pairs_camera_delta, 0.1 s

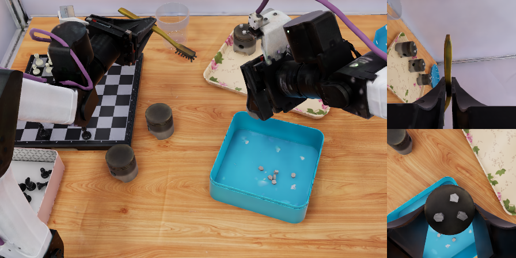R 126 -59 816, -44 -11 89, 81 -49 34, 56. L -89 -202 869, 41 -72 56, 9 -58 -81, 7. Camera 765, -5 -62 -78

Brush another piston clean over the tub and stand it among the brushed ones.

R: position x=-12 y=+32 z=+3 rotation rx=-1.9 ry=+0.9 rz=-1.3 grip=-16 | L: position x=+68 y=+24 z=-22 rotation rx=+1.4 ry=+6.0 rz=+6.9 grip=-7
